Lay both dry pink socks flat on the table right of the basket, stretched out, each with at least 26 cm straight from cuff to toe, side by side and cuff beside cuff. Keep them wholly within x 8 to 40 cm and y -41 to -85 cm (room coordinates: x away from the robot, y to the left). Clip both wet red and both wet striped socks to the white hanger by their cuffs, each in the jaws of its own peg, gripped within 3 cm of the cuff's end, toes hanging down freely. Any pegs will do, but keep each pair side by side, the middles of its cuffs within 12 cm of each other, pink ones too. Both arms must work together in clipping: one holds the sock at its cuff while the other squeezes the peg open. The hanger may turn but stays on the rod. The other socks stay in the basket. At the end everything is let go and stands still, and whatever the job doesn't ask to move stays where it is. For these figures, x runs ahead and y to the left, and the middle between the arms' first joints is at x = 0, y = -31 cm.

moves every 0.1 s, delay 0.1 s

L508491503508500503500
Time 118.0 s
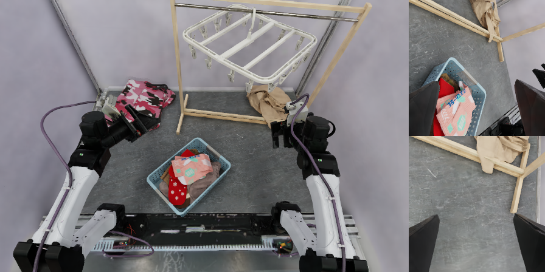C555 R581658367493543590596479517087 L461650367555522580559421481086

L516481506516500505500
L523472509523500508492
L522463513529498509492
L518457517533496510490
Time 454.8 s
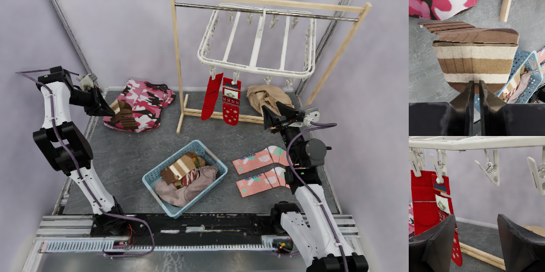C555 R562627372467461586593500536049 L414669394552573544579440507005

hold
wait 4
L502509495500501499500
L503517489500501498500
L504522475500503498500
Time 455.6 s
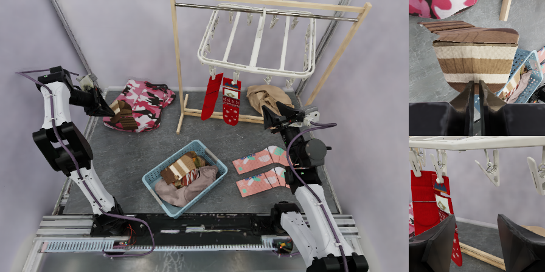C555 R562627372467461586593500536049 L415671392552574543579439508005

L502520467501506499500
L499515469503507500500
L499511468505509500500
L502512464504511500500
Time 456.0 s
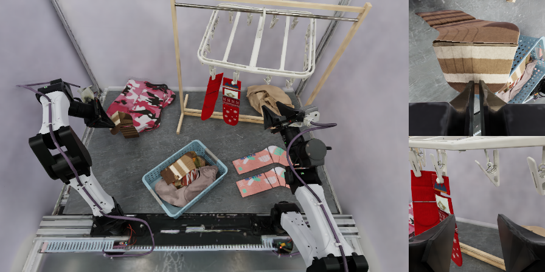C555 R562627372467461586593500536049 L415676382553575540579439508005

L504514459503512499500
L505515456502513499500
L506515454501514499500
L506514458500514498500
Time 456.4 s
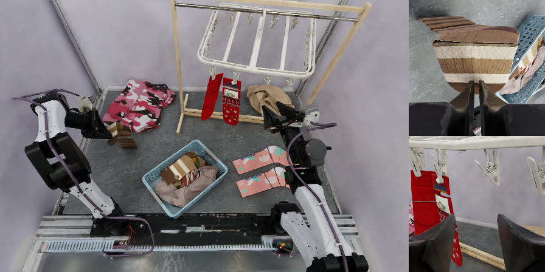C555 R562627372467461586593500536049 L414679369555575537581441500005

L505517457499515499500
L504519455497516500500
L504518460497514500500
L503520458496516502500
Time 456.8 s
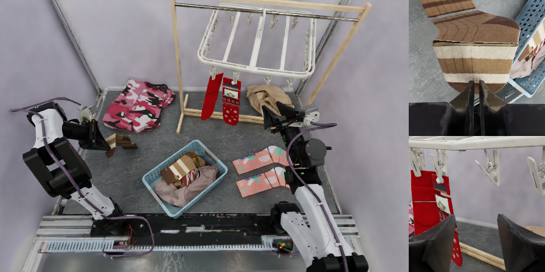C555 R562627372467461586593500536049 L414683358558576530581442492005

L502523457496517503500
L502523461495516503500
L502526459495517504500
L501528459495519506500
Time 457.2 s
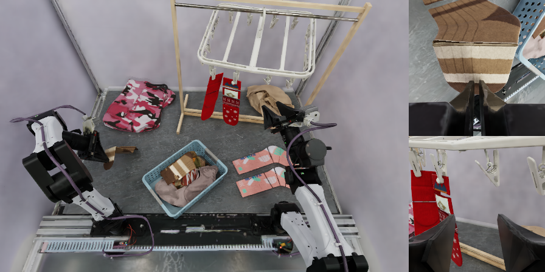C555 R562627372467461586593500536049 L414688348557579521582445483005

L501527462495517505500
L498529463496518509500
L496533465497519512500
L496528471498516510500
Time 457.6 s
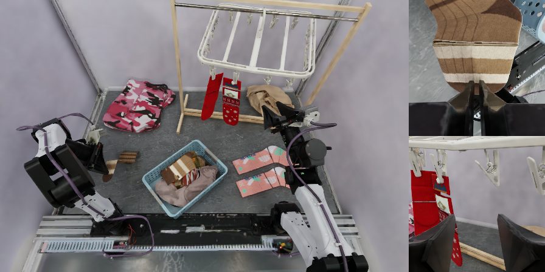C555 R562627372467461586593500536049 L415696337553584510583451473005

L495528476499516513500
L494529481500516517500
L496535478500517520500
L496536478501518523500
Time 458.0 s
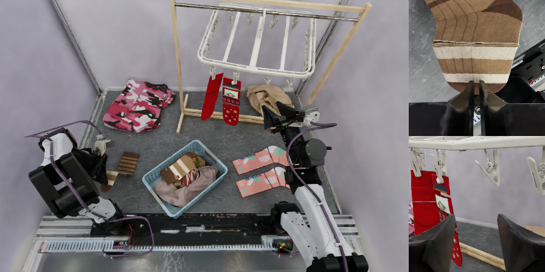C555 R562627372467461586593500536049 L414703330540591505585464462005

L493536480501517524500
L490535481501517525500
L490526488500512518526
L491517493499507511526
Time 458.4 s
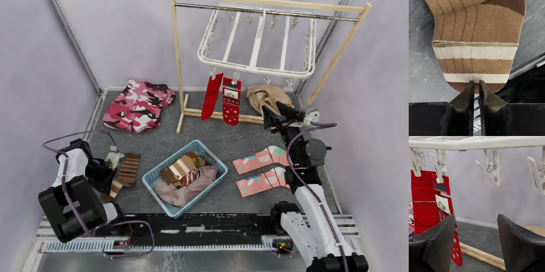C555 R562627372467461586593500536049 L414712323520598504584485448009

L492509498498504505521
L495508498497503502500
L499508496496503500500
L500508495495503499500
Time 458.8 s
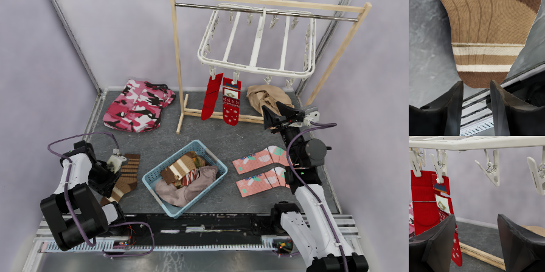C555 R562627372467461586593500536049 L412712324515599506584491447030

L501507495496502499500
L503492501502495501500
L506477508508489503500
L508468520512482504500
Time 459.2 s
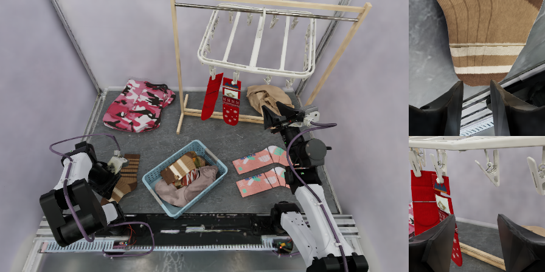C555 R562627372467461586593500536049 L412713324514599505584491447030

L510463529513477504500
L509473539509476502500
L508485545505476500500
L505493542503478499500
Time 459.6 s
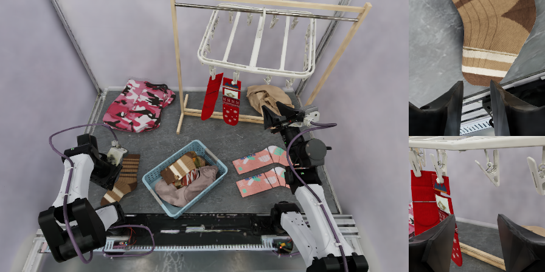C555 R562627372467461586593500536049 L416705332509598517591499459030

L503497547503479500500
L502496552506479501500
L501493552508482502500
L501494555508481501500
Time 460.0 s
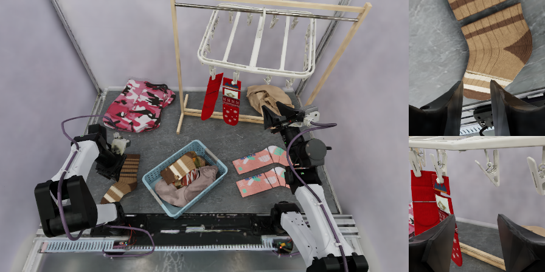C555 R562627372467461586593500536049 L418707343507599514596497472030

L501495556507481501500
L501495552507483501500
L502495555507483501500
L502495552507483501500
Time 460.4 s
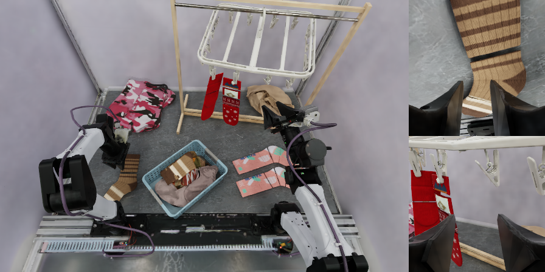C555 R562627372467461586593500536049 L419709355505599516599498484030

L502494551507483501500
L501494540507487501500
L501493534506488501500
L501493530505489501500
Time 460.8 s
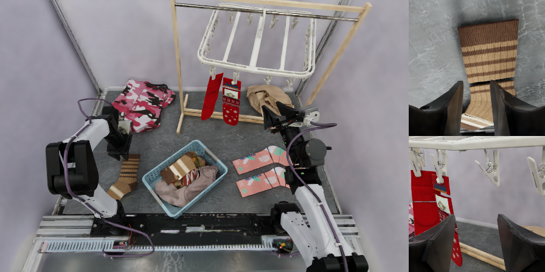C555 R562627372467461586593500536049 L420710364502598518600499494030

L501493531505490500500
L501494529505491500500
L500494525505492500500
L500492524505493501500
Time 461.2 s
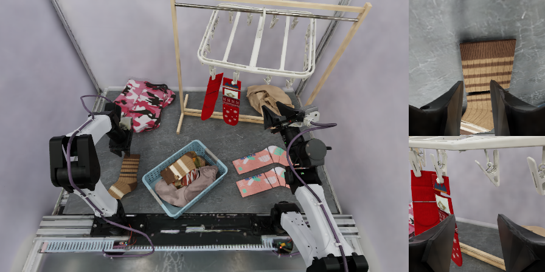C555 R562627372467461586593500536049 L421710369501598518600499500030

L501492524505493501500
L501492524505493501500
L501493523505493501500
L500493519505494500500
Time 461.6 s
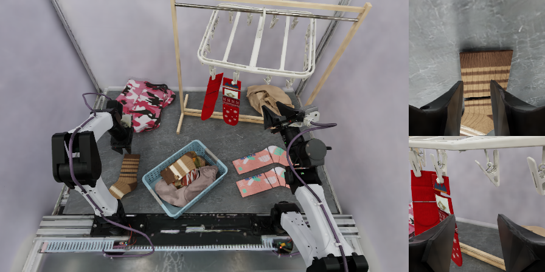C555 R562627372467461586593500536049 L422710373500598518600499503030

L500493517505495500500
L500492515505496500500
L499492515505497501500
L499492514505497501500
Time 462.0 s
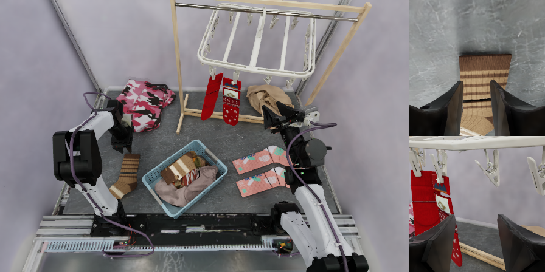C555 R562627372467461586593500536049 L422710373500598518600499505030

L499492514505497501500
L500493513504497500500
L500496508503498500500
L500499504
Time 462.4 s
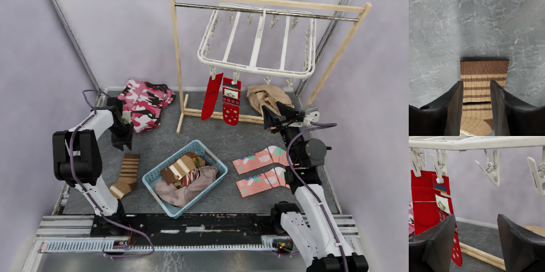C555 R562627372467461586593500536049 L422708377499597523600499507030

hold
hold
L500501498
L500501498
hold
L500501498
hold
hold
L500501498
hold
L500501498
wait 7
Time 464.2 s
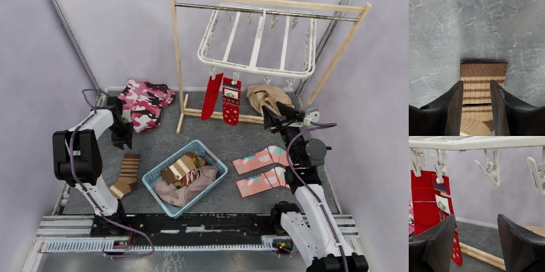C555 R562627372467461586593500536049 L422708377499597523600499508030

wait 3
L503504492
L507509484
L509512477
L510508479
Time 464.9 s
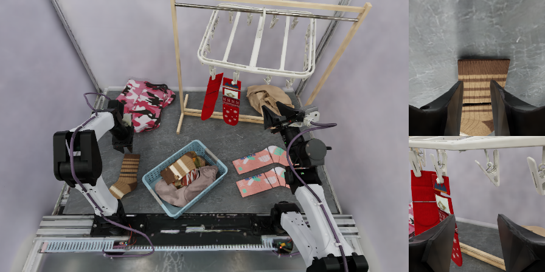C555 R562627372467461586593500536049 L423713371500598518600499507030

L506501491505499501500
L503503499505498501500
L502507503505498501500
L501507503504498500500
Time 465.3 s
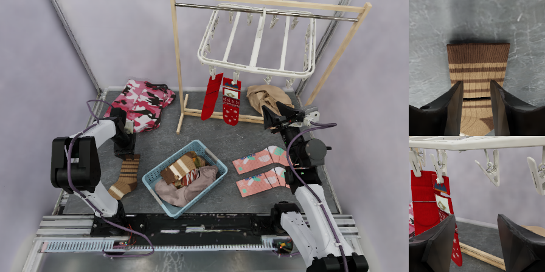C555 R562627372467461586593500536049 L424715367499598520600499506030

L501508503503498500500
L501506506504498500500
L501507507504498500500
L501506504
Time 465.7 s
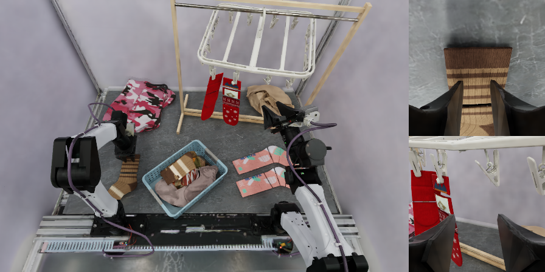C555 R562627372467461586593500536049 L425718366499598521600499506030

L501506503
L501506501
L501508499
L501509498
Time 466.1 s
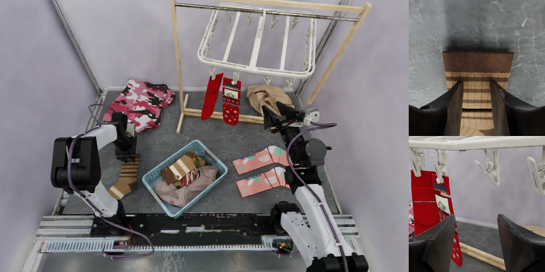C555 R562627372467461586593500536049 L425719367499597523600499506030

L501509499500499500495
L501509499499499500495
L501509499499499499495
L501509498499499499490
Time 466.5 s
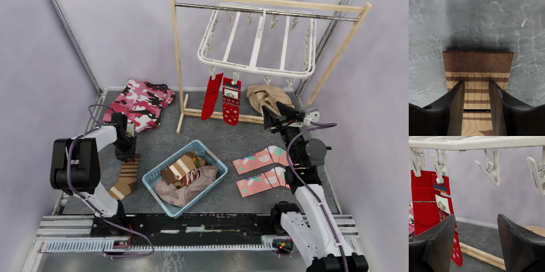C555 R562627372467461586593500536049 L425719367499597524600500506026

L501509498499499499495
L501509498498499499490
L501509498498499499491
L501509498498499499495
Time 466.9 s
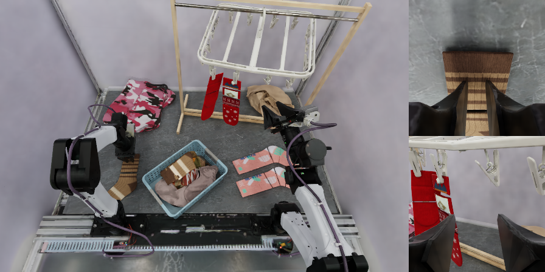C555 R562627372467461586593500536049 L425719367499597524600499506015

L501509497498499499493
L501509497498499500494
L501509497498499500494
L501509497498499500495
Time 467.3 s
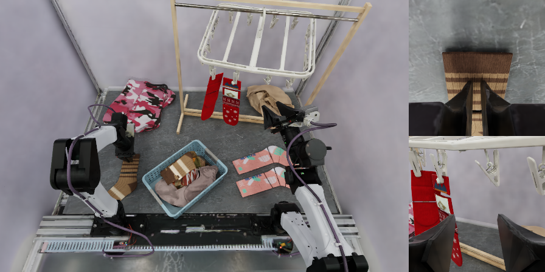C555 R562627372467461586593500536049 L425719367499597525600500506007

L501509497498499499495
L502509497
L503509497
L503509497
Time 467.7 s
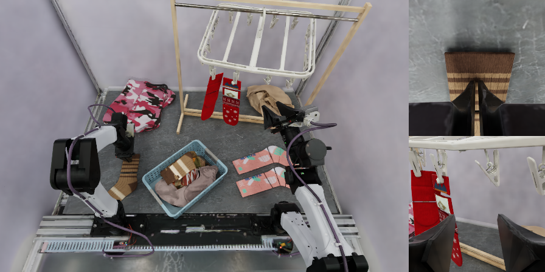C555 R562627372467461586593500536049 L424719367498597525600500507003

L503509497
L503509497498499498505
L503509497
L503509497
L503509497
L503509497
L503509497
L503509497
L503509497
L503500499
L502490500
L503476500502500499500
L504462501506500499500
L505449502515501500500
L506438505524502500500
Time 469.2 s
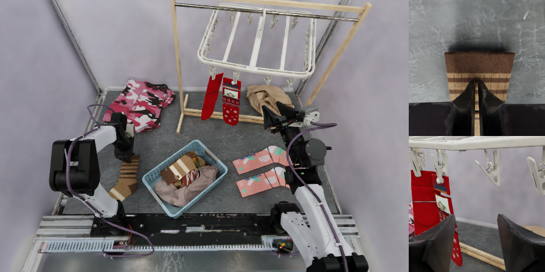C555 R562627372467461586593500536049 L424714365498597526600500506003

L506436504528503501500
L507443498527504501500
L508449498525505500500
L509451500525506500500
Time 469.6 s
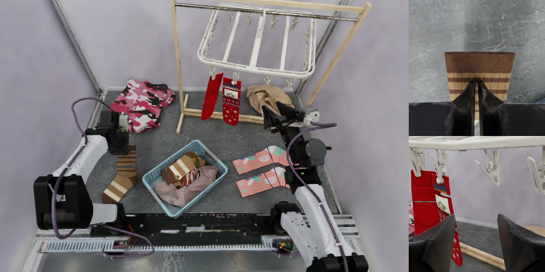C555 R562627372467461586593500536049 L425696365498585552600500505003

L507463504518506500500
L509461507518508499500
L511459509518510499500
L511462509517510499500
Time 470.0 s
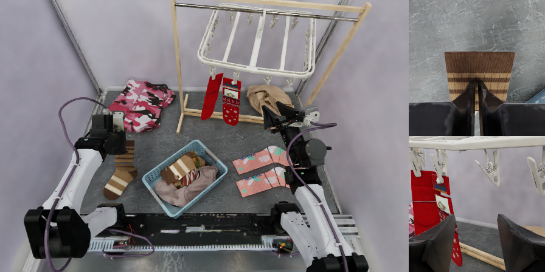C555 R562627372467461586593500536049 L427687364501577564600498501003

L513452512520513498500
L515447515521515497500
L514453515518514497500
L515444517520515496500
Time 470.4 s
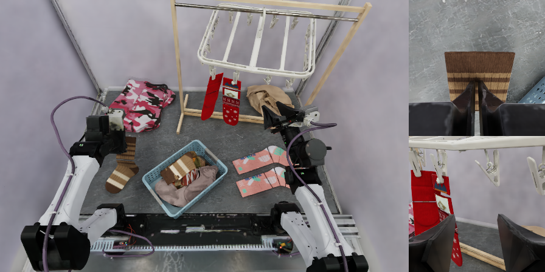C555 R562627372467461586593500536049 L431679364510568572599496490003

L516437518522517496500
L514442516521515496500
R501499506 L516438516522516496500
R501497511500499500500 L518437514523518496500
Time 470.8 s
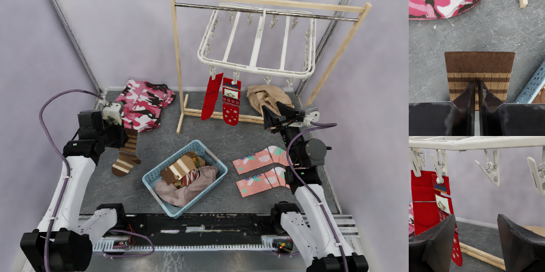C555 R562628372467461586593500536049 L434671367520560578598493480003

R501497512 L516442513521516497500
R502492514501498500500 L516437514523517497500
R503484513504498500500 L518435513523518496500
R504479509506498501500 L515441511521516497500
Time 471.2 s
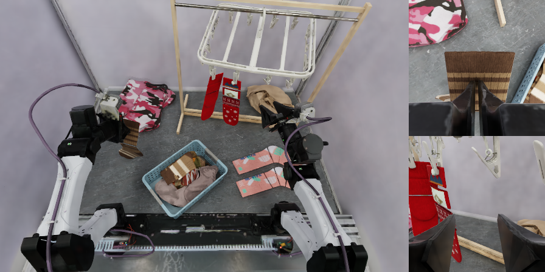C555 R561631377465466587593501538049 L438659369535547581593491466003

R503479509506498501500 L516439511522516497500
R502481508506498501500 L516442509521516498500
R503481508505498501500 L516443508521515498500
R503480504506499501500 L512450507518512499500
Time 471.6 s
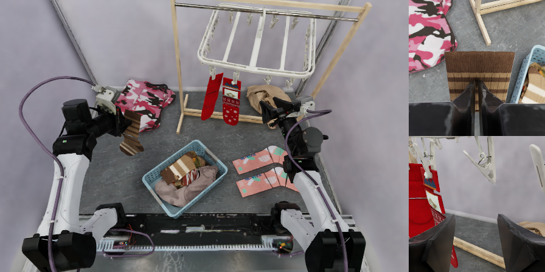C555 R561631382463466587592502540049 L442649372546535581588491454003

R503480503506499501500 L511454505517511499500
R503482502506499501500 L509457504516510499500
R503483504505500501500 L508458504515509499500
R504484503504500501500 L507459504515508500500
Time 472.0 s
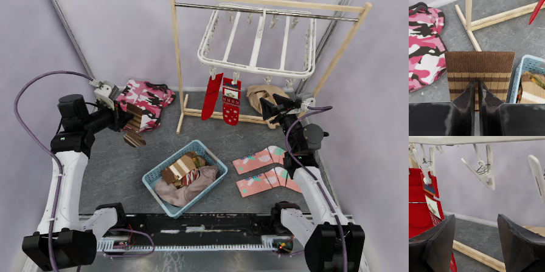C555 R561629383462465586591501541049 L444644373552529580585492448003

R504484502504500501500 L507460503514508500500
R504484502505500501500 L506462502513507500500
R504486502504500501500 L505464502513507500500
R504487503504500501500 L505465501512506500500
